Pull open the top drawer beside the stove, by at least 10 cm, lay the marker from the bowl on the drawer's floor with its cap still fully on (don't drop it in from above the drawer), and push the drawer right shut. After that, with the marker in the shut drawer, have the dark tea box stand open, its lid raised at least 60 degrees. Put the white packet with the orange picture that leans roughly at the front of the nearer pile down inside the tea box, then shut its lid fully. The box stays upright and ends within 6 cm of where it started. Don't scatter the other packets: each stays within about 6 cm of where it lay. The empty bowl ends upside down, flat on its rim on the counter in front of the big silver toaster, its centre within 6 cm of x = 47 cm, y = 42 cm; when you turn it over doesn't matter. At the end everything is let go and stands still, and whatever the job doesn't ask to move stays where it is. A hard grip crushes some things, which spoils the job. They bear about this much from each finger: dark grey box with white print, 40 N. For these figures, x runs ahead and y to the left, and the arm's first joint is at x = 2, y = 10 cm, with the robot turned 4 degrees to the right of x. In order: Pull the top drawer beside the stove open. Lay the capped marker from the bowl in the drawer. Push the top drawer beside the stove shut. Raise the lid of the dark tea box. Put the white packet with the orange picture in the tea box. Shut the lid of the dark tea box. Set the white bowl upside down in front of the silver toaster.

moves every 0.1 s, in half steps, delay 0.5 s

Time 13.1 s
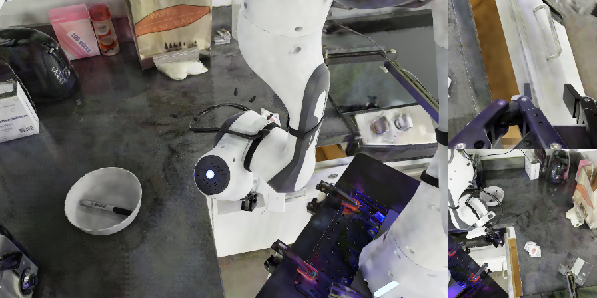C549 R524686385533579551491557418042e541524346

R475518532489466491500
R475518532490466490500
R480518530492470491500
R485518526492472491500
R490520522493476492500
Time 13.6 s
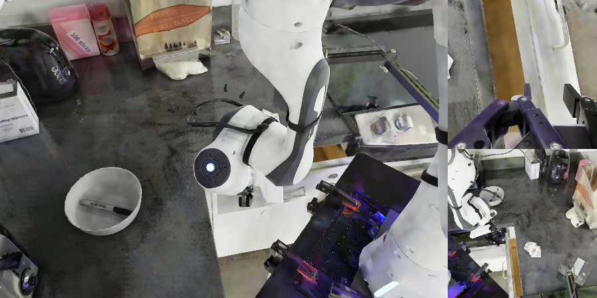C549 R521686387529581552498554416042e542524347

R491520520494476490500
R491520520494478490500
R492520518494478490500
R493518517495482493500
R496516511497486494500
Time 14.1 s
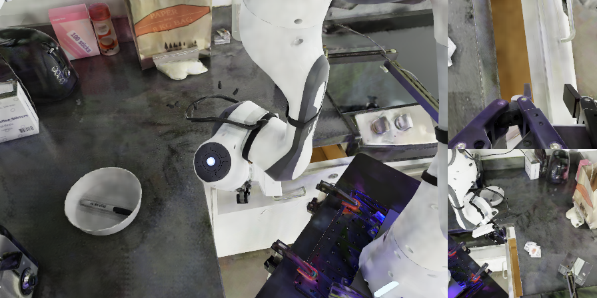C549 R518685389526582551504552415042e542524348

R497510505498490496500
R497506501
hold
R498496499
R501494498
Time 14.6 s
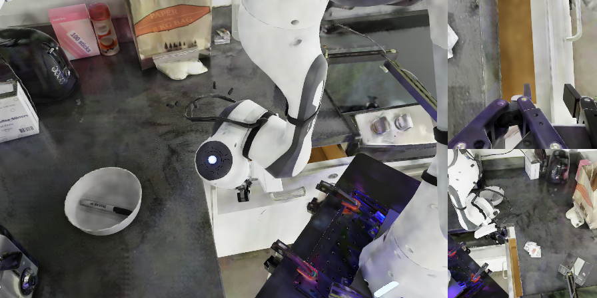C549 R517687391524582552510551414042e541525348

R501494498
R501494498
R501494498
R501494498
R501494498
R501494498
R501496498
R502496497
R504498498
R504498498
R504498498
hold
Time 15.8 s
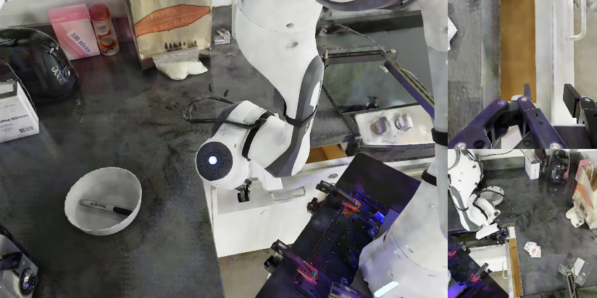C549 R517688392523582552515549414042e540527349

hold
hold
hold
hold
R505514507
R508526514
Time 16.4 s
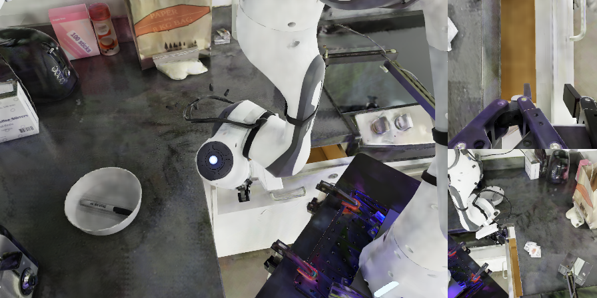C549 R517688392523582552515549414042e540526349

R511540520
R512552523
R505548519
R497540514
R495530493494502499500
R497522473489502499500
R504516449483502497500
R510508430480502495500
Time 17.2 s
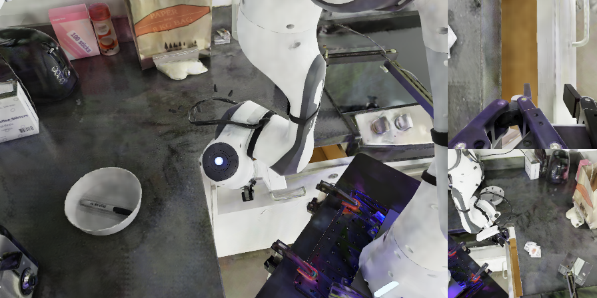C549 R520690394523582552515550415042e540528350

R516504415476500493500
R520504401472500493500
R521504399471500495500
R515504417477500496500
R514504427479500497500
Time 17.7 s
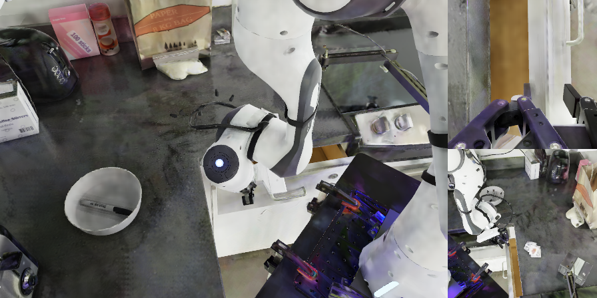C549 R520693392524583550514548413042e538530351

R512504438481500496500
R514504443481500496500
R512502447483500497500
R513502450483500497500
R513502450483500497500
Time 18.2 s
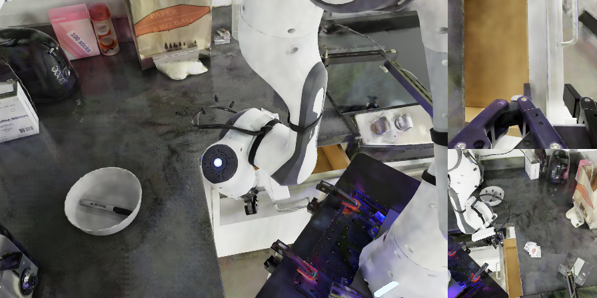C549 R522693383526587542515539409042e539528350

R513502450485500498500
R512502451486500497500
R511502456488498498500
R510502462488498498500
R510502466489500499500
